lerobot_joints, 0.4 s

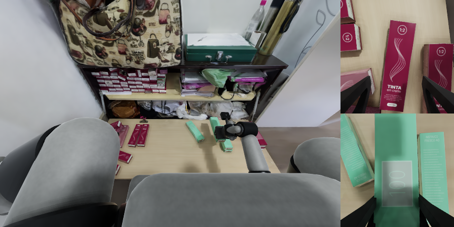R joints 18 16 5 -129 20 76 5, 473 -227 127, 52 5 -86, 0 -100 -6, 43. L joints -3 66 -12 -83 -10 -28 -75, 394 392 104, -13 -36 -92, -98 19 6, 65. Torso joints 11. Base. Camera 65 61 718, 70 0 -72, 0 -100 0
{"right_j1.pos": 18.5, "right_j2.pos": 16.2, "right_j3.pos": 5.3, "right_j4.pos": -129.1, "right_j5.pos": 20.1, "right_j6.pos": 75.9, "right_j7.pos": 5.1, "right_grip.pos": 48, "left_j1.pos": -3.5, "left_j2.pos": 66.0, "left_j3.pos": -12.0, "left_j4.pos": -82.8, "left_j5.pos": -10.3, "left_j6.pos": -27.6, "left_j7.pos": -75.3, "left_grip.pos": 72, "t1.pos": 10.9, "forward.pos": 0.0, "left.pos": 0.0, "turn_left.pos": 0.0}

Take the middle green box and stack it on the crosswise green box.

{"right_j1.pos": 17.7, "right_j2.pos": 15.7, "right_j3.pos": 4.1, "right_j4.pos": -128.5, "right_j5.pos": 15.0, "right_j6.pos": 76.9, "right_j7.pos": 4.7, "right_grip.pos": 41, "left_j1.pos": -3.1, "left_j2.pos": 66.5, "left_j3.pos": -11.5, "left_j4.pos": -83.9, "left_j5.pos": -16.5, "left_j6.pos": -33.2, "left_j7.pos": -72.2, "left_grip.pos": 74, "t1.pos": 10.9, "forward.pos": 0.0, "left.pos": 0.0, "turn_left.pos": 0.0}
